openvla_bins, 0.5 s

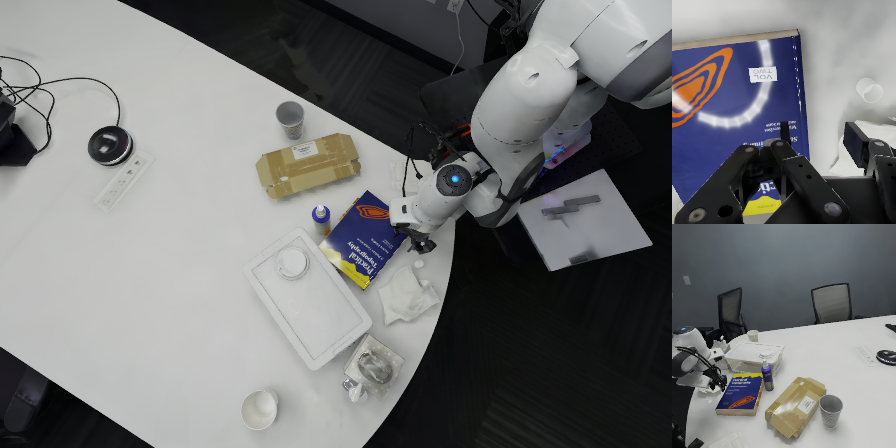R 191 49 1030, -11 39 91, 68 70 -22, 50. Camera 1096, 0 -28 -96

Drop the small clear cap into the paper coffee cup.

155 151 135 128 125 124 145
